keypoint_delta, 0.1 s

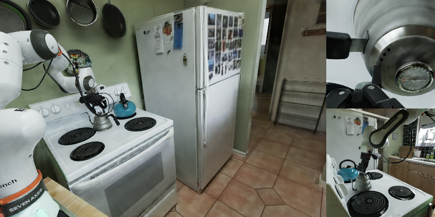R -505 412 1100, 0 98 21, -100 0 -3, 62. Camera 837, -3 36 93, 100 8 0

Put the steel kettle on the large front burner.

R500500500500500500500500500
